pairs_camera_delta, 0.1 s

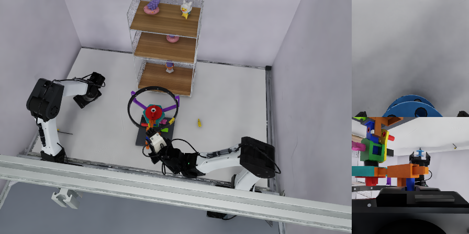R -108 94 1135, -63 -48 61, -75 58 -31, 13. L -464 -98 1439, -42 8 90, 71 -59 38, 77. Camera 1202, 1 -54 -84

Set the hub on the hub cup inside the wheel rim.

R: position x=+0 y=+0 z=+0 grip=-13 | L: position x=+3 y=+6 z=+4 rotation rx=-0.9 ry=+1.6 rz=+0.7 grip=+1
